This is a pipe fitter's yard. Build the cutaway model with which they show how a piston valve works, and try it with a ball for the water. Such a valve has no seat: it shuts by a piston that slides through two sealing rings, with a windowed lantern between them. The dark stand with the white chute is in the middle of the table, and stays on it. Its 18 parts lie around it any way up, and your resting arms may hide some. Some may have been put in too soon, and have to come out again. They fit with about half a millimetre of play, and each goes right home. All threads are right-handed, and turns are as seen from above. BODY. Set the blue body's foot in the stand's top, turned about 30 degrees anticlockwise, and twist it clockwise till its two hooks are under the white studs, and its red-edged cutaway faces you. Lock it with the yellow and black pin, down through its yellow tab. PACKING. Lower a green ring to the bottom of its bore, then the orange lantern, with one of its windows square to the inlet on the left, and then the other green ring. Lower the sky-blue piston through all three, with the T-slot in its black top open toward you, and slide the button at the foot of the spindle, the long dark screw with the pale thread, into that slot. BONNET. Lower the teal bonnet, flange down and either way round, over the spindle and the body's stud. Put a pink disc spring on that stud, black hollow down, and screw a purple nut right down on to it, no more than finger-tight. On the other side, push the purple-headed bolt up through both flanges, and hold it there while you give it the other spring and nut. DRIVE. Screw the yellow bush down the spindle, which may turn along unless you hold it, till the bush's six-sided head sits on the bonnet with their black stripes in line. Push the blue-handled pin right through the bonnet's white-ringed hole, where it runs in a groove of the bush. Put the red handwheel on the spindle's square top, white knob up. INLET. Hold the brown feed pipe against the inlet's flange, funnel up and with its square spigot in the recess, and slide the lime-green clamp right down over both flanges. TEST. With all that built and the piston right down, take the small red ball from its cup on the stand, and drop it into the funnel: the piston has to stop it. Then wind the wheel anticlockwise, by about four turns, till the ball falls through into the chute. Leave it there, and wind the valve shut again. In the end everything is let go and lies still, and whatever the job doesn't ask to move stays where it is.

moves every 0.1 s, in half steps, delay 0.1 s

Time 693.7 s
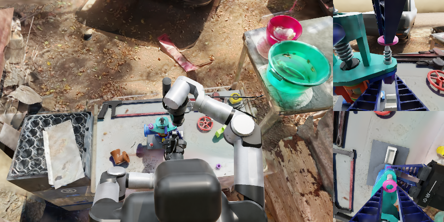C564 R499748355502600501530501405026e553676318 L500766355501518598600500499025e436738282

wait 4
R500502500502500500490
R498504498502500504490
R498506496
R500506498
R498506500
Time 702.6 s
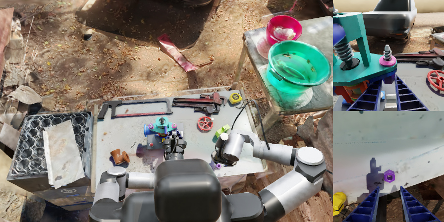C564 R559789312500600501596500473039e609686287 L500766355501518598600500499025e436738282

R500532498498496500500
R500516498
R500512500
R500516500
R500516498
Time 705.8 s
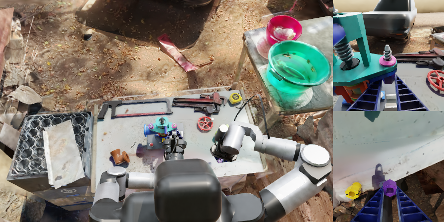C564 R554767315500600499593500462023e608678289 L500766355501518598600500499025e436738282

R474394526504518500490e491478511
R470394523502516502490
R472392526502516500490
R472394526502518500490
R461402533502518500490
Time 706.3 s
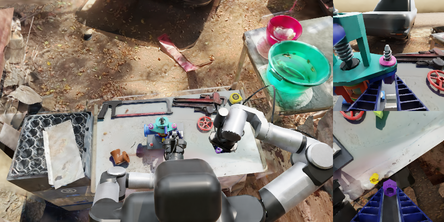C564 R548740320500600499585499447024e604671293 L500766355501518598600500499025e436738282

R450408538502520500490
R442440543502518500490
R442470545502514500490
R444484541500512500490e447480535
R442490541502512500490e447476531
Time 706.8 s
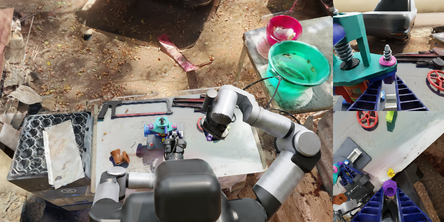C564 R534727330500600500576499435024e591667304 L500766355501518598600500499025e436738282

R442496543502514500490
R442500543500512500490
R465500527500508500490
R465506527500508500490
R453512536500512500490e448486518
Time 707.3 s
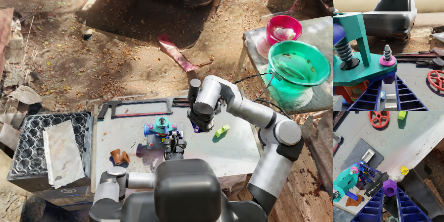C564 R522727339501600500570500428024e579665310 L500766355501518598600500499025e436738282

R440514541500514500490e436484518
R469506527502508500490
R470518523500508500490
R459532531500512500490
R449540534500514500490
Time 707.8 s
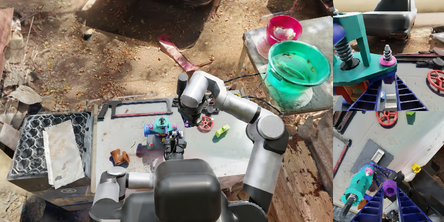C564 R510732347501600500563500422024e567664314 L500766355501518598600500499025e436738282

R472522522500508500490
R476526518500508500490
R472534522500508500490e465508505
R472538520498508500490e461510505
R480526520500508500490
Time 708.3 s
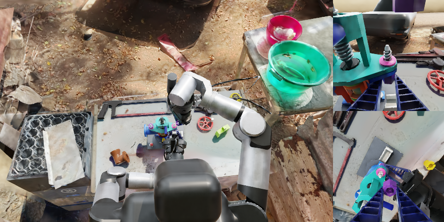C564 R503740352501600500557500418024e557668316 L500766355501518598600500499025e436738282

R483520515
R489520507
R494522503500502500490
R496520504
R496516502
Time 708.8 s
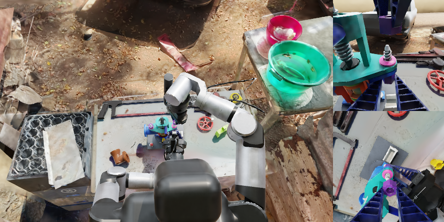C564 R500744355501600501555500416024e553670317 L500766355501518598600500499025e436738282

R498514502
R498514502500502500490
R498514502
R496512502
R498508502
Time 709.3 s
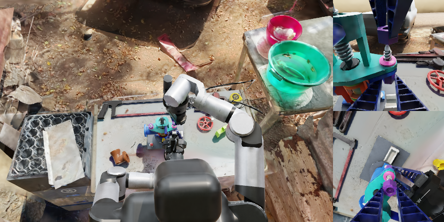C564 R499747355501600501554500416024e552672317 L500766355501518598600500499025e436738282

R500504500
R500504500
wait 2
R500504500498500502490
R500504498496498504490
R498504498
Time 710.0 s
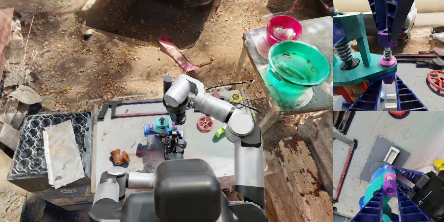C564 R499748355500600500554500416024e552672317 L500766355501518598600500499025e436738282

R498504500
R498508500
R500510500
R502510500
R500510498
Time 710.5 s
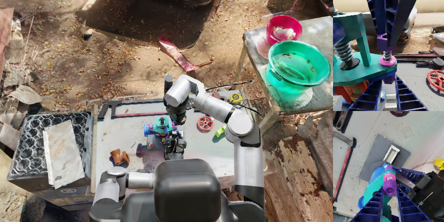C564 R499750355499600499554500416024e552674317 L500766355501518598600500499025e436738282

R500512498
R500512500
R500512500
R500512500
R500510500
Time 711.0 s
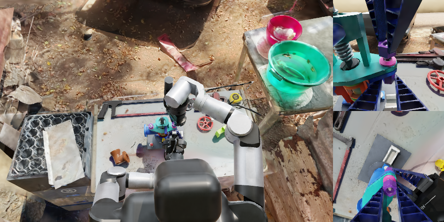C564 R499752355499600499554500416024e552675317 L500766355501518598600500499025e436738282

R500510500
R500514500
R500500500
R500500500
hold
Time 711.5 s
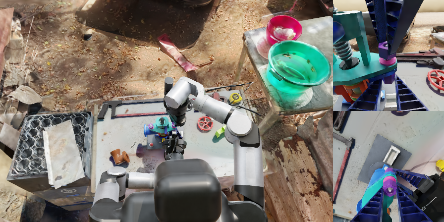C564 R499753355499600499554500416024e553675317 L500766355501518598600500499025e436738281

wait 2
R500504500
R500504500500540500490
R500504500500580500490
R500504500500590500490
R500504500500590498490
R500506500498590498490
R500506500500590500490e510512501
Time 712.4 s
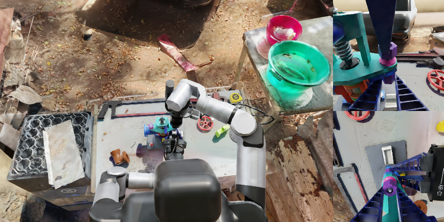C564 R499753355499600499474499403024e555674317 L500766355501518598600500499025e436738281

R500504500500552500490e510514501
R498504498500510500490
R500504498
R500504498
R500504498
R500504498
R500504498
R500504498
R500504498498500500514
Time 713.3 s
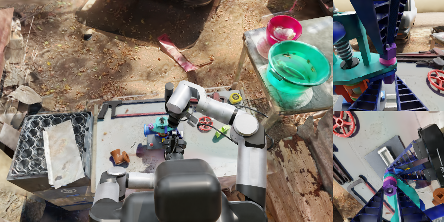C564 R499753355499600500453499412024e557674317 L500766355501518598600500499025e436738281

R500504498498500500508
R500504498500500500505
hold
hold
hold
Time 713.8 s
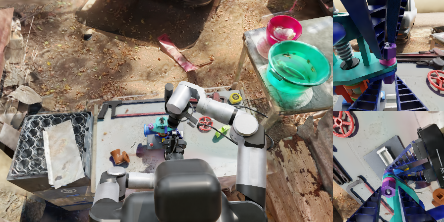C564 R499754355499600499453499411032e556675317 L500766355501518598600500499025e436738281

hold
R500500502500460500500
R500500502500420502500
R498500498500410502500
R498500498500410502500
R496502498500410500500
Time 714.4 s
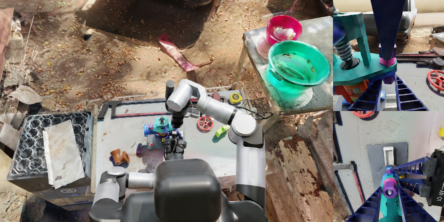C564 R499754355499600499517500401032e555677317 L500766355501518598600500499025e436738281

R498502500500410500500e480522500
R498500500500450500500e490518501
R496500498498490502500
hold
hold
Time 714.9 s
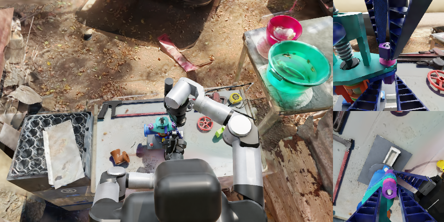C564 R499754356499600499553500415032e552679318 L500766355501518598600500499025e436738281

R496498498
hold
hold
hold
hold
R500500500502500500480
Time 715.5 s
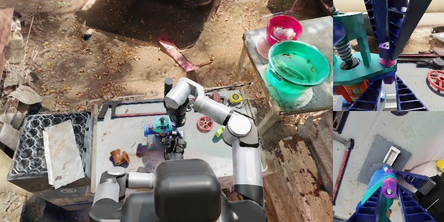C564 R499754355499600499553499416032e552679318 L500766355501518598600500499025e436738281

R500500500502500500480
R502500500500500500489
R502500500500500500489
R502500500500500500489
R502502500
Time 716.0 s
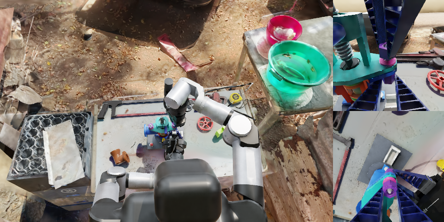C564 R499754355499600499554500416024e553679318 L500766355501518598600500499025e436738281

hold
R502504500500540500490
R502504500500580500490
R500504500498590498490
R502504500498590498490
R502504500500590498490
R500504500500590498490e512514499
